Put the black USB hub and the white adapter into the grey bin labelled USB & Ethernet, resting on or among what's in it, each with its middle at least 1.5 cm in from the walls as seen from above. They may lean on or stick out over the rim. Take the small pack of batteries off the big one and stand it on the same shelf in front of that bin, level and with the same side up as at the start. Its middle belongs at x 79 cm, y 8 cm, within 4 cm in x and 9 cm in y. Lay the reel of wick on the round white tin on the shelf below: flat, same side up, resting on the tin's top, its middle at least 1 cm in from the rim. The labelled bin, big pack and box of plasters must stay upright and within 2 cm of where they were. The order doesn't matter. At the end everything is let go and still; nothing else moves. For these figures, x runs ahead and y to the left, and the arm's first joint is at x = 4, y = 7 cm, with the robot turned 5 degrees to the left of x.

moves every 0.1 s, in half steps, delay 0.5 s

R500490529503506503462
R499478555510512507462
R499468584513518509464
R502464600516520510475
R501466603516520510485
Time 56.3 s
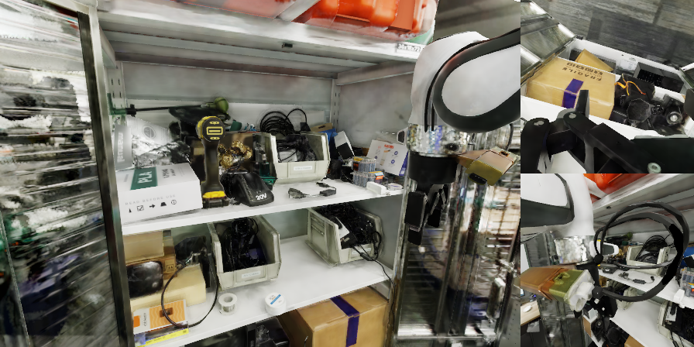C513 R580560365508599507423511437088e626458258

R501466605516522510494
R502466607517522512500
R503468604517520512500
R506468605518520511500
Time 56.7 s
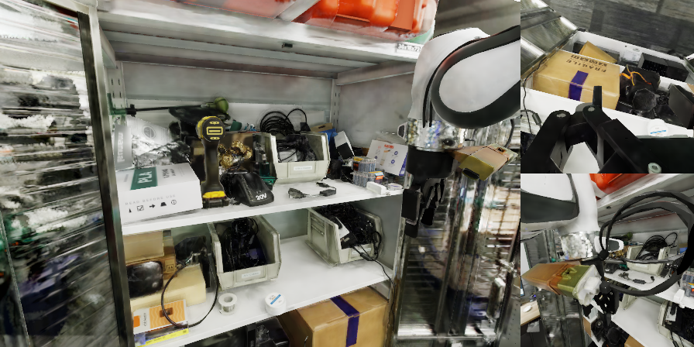C513 R580557371505599511420511441061e625458260

R508468606519520513500
R509468603519520513500
R512468604522520514500
R515468605523520516500
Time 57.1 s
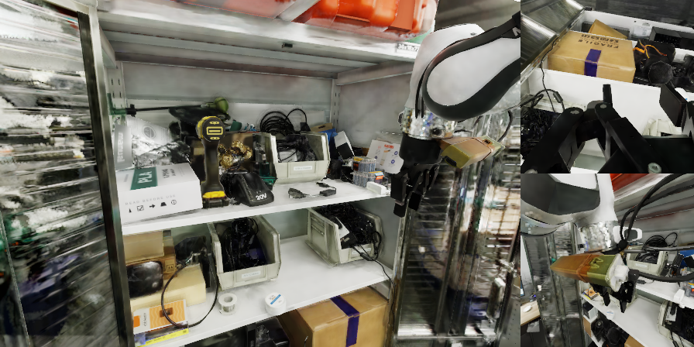C513 R580552385501598520414511450050e623458265

R516470603524518515500
R518470602524518515500
R519472599524518515500
R517474591523516516500
